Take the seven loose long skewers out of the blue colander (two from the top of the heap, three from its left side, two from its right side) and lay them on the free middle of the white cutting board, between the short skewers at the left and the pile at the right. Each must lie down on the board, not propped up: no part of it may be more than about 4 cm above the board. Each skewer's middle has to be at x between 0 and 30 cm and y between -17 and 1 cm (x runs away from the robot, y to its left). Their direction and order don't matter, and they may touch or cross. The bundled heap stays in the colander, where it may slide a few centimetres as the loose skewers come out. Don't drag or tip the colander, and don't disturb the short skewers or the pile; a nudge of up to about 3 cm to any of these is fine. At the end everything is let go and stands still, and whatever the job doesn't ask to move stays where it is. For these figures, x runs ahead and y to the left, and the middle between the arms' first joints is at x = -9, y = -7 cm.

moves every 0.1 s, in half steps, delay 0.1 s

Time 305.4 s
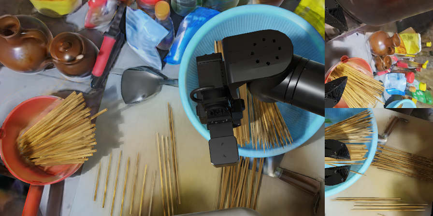C576 R535743299520598492402519490012e592654271 L400723292537560571589499454092e423701179

hold
hold
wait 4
R502528498496504500500
R502558496492506499500
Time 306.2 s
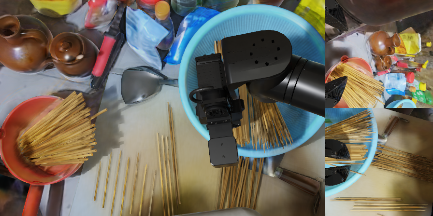C576 R534744300520598491402519491012e591655271 L400723292537560571589499454092e423701179

R507552493492504497500
R507534493
R504524496
R508518495
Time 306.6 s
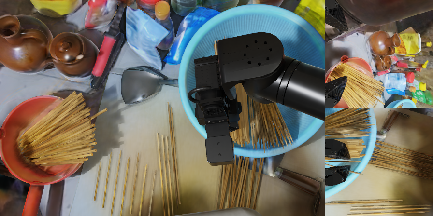C576 R535751299520597488402520492012e588657272 L400723292537560571589499454092e423701179

R510512495
R508506499500502500488e502492502
R506504498500502500488e502492502
R506502498500500500493
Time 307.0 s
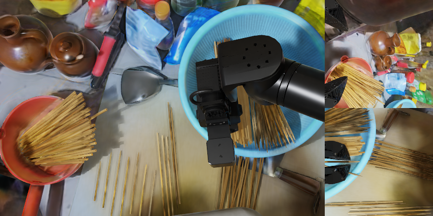C576 R536753299520597488402520493003e589658272 L400723292537560571589499454092e423701179

hold
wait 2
R498484498498496500498
R494468496496494500498
R488458495506494500498
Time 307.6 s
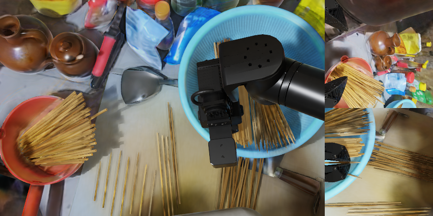C576 R536751297521597487402520490003e590656271 L400723292537560571589499454092e423701179

R486458495518496501498
R489458487520496504498
R489456487520496504498
R493472493514498501498e516476495
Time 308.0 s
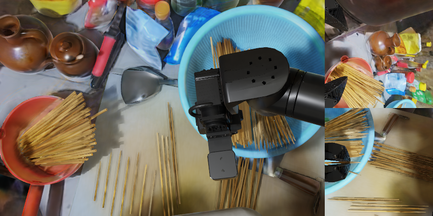C576 R534744296520598498402520491003e594653270 L400723292537560571589499454092e423701179

R496488498e504484500
hold
hold
hold
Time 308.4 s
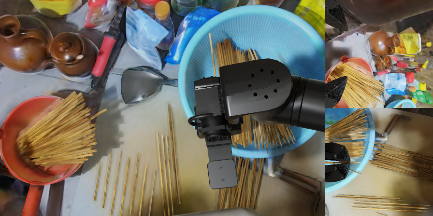C576 R533741296520598502402520491003e595651270 L400723292537560571589499454092e423701179

R471496486498500504498
R444492473495500510498
R430490470495500512498
R434498467497500512498
R433502461497500512498
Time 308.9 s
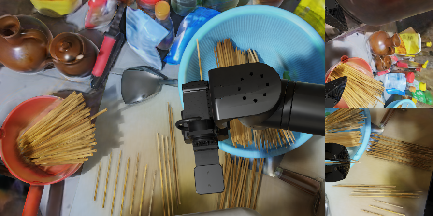C576 R524740291514599500401514492003e593652271 L400723292537560571589499454092e423701179

R437504457495498510498
R446518454495498510498
R452530448497500510498
R460536445495500508498
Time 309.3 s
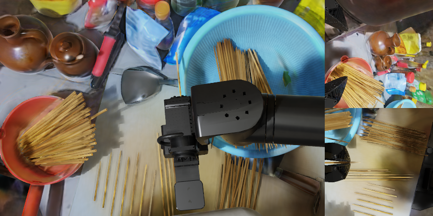C576 R513742284507600498401507492003e589656272 L400723292537560571589499454092e423701179

R474544444496498506498
R486552447498500504498
R490554445498500504498
R496556446
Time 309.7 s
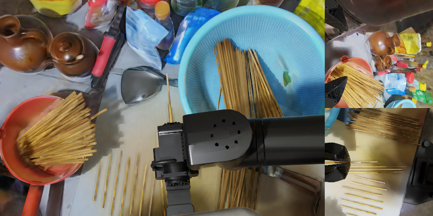C576 R508752273503600497400503492003e588663270 L400723292537560571589499454092e423701179

R504558448
R508558448496500502498
R508560450
R510560451
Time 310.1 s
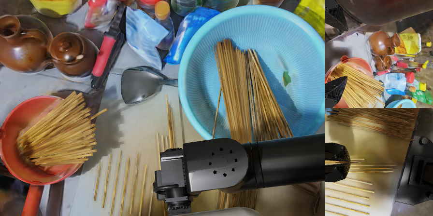C576 R508762265502600497400501492003e588669268 L400723292537560571589499454092e423701179

R510558449
R507544468
R503534486
R500518500500500502514e501514490
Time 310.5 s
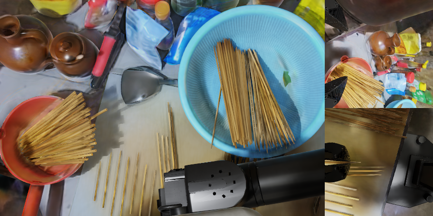C576 R510772258502600496400501492003e588674265 L400723292537560571589499454092e423701179

R498506496500498502512e503512492
R498500498500500500510
hold
hold
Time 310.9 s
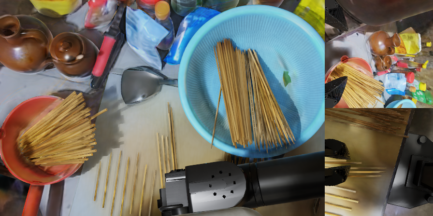C576 R510773258501600496400501491014e589676264 L400723292537560571589499454092e423701179

hold
hold
R501460518498502500500
R505418539496504500500
R501436540
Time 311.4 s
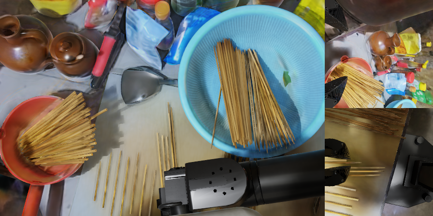C576 R510766260502600493400501492014e589674264 L400723292537560571589499454092e423701179

R500476522
hold
R504500498
R504502498
R504502500
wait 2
R510464527498504500500
R516428551494508502500
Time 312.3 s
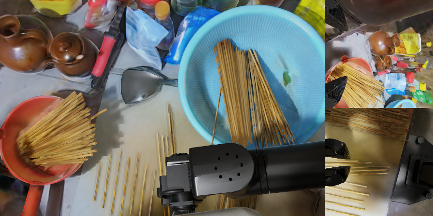C576 R511761262502600491400501493014e592668266 L400723292537560571589499454092e423701179

R523418588496512502500
R530432597494514502500
R535456593494514502500
R534472583496514502500
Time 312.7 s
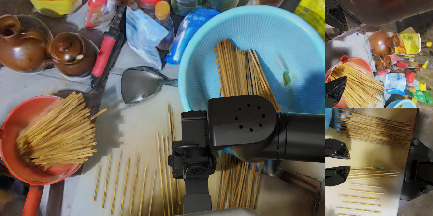C576 R516749276500599486400500500014e595661267 L400723292537560571589499454092e423701179

R532480573494512500500e506494498
R518486546498508500500e502502498
R517494543496510502500
R526498550492510501500
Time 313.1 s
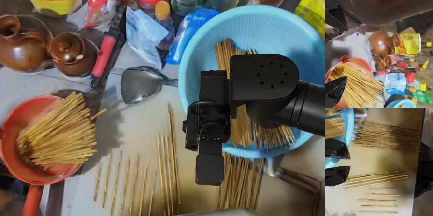C576 R522745288499598482400500507014e596659267 L400723292537560571589499454092e423701179

R533496567494512502500
R518494546496508502500
R513496537496508500500
R511496533496506500500
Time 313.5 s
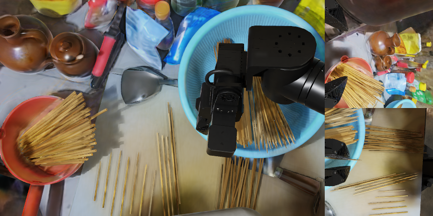C576 R528745297497597477401500513014e595658268 L400723292537560571589499454092e423701179

R513496535498506500500
R510496529498504502500
R506496525
R506496521500504500500
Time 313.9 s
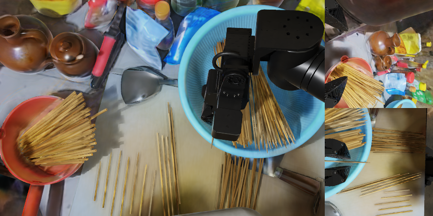C576 R530745302496597475401500516014e593658269 L400723292537560571589499454092e423701179

R503496516
R503496514498502500500
R501496514
R503498516500502500500
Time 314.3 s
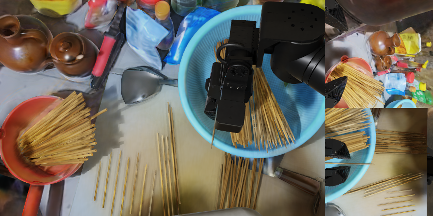C576 R532745305496596474402501518014e592658270 L400723292537560571589499454092e423701179

R501496512
R499496508
R496496506
R496498504
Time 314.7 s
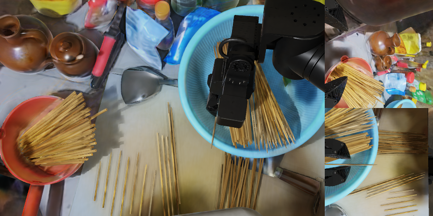C576 R533745306496596474402501519014e591658270 L400723292537560571589499454092e423701179

R496498504
R496498502
R496496502
R496498502
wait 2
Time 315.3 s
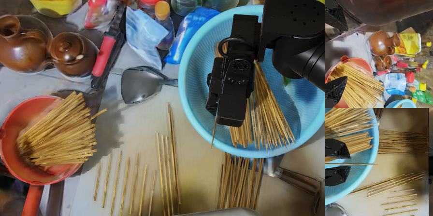C576 R532744306496597474402501518014e591658271 L400723292537560571589499454092e423701179

hold
hold
R496528494498502502500
R493558487
R495552486498502500500
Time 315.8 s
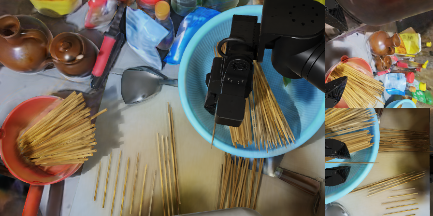C576 R531749307495597475402500520014e590659270 L400723292537560571589499454092e423701179

R499534486
R499524492
R501522492
R501514492
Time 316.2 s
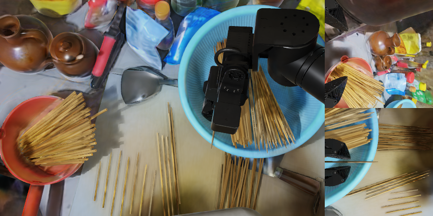C576 R531754305495596474402500520014e589662270 L400723292537560571589499454092e423701179

R502508496498500498486
R502506496498500500486
R502504496500500500492
R500504496
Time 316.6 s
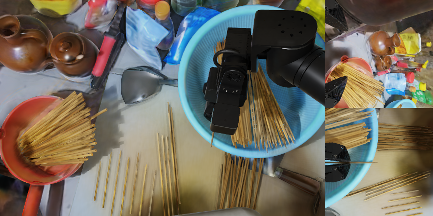C576 R531754305495596474402500520003e588663270 L400723292537560571589499454092e423701179

R500504496
R502504496
R492494499494504500498
R482484503490508499498
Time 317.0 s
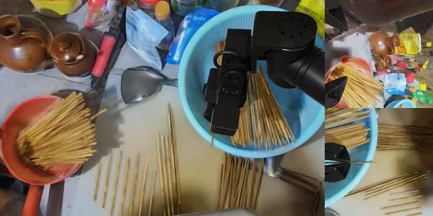C576 R530754304495596472402501521003e588663270 L400723292537560571589499454092e423701179

R460472495492508499498
R447464486494506500498
R441462481494500502498
R458460477512494499498
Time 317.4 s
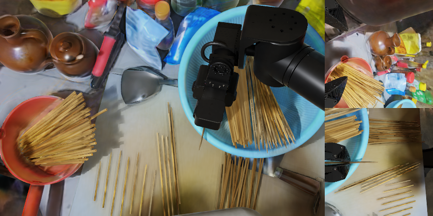C576 R522749301494594466403503525003e587661271 L400723292537560571589499454092e423701179

R474458472532490497498
R479452464538484497498
R479456460536484497498
R488472475522490500498e523496490
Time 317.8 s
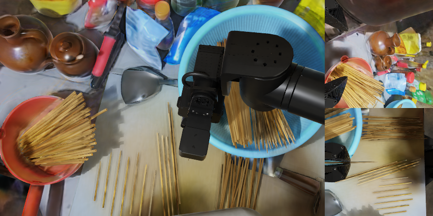C576 R517741296499599490402501519003e592658270 L400723292537560571589499454092e423701179

R495488488506494500498e508504495
hold
hold
hold
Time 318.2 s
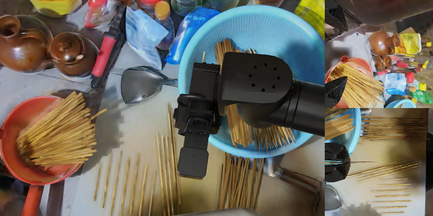C576 R516740294499600493401500516003e594657269 L400723292537560571589499454092e423701179

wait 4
R484504477502492500498
R468508451506484500498
R463512439504480500498
R471522439504482498498
R475532442504484498498
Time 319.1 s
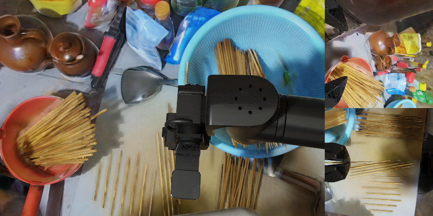C576 R510742286500600497400500506003e592659269 L400723292537560571589499454092e423701179

R477534440502484498498
R484542445502488500498
R490552447502490500498
R496552448500492498498
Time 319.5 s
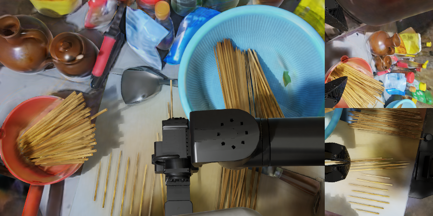C576 R507750275500600500400500496003e589664269 L400723292537560571589499454092e423701179

R498554452
R502558454500496500498e499542482
R503558456e502542480
R505558456498496500498
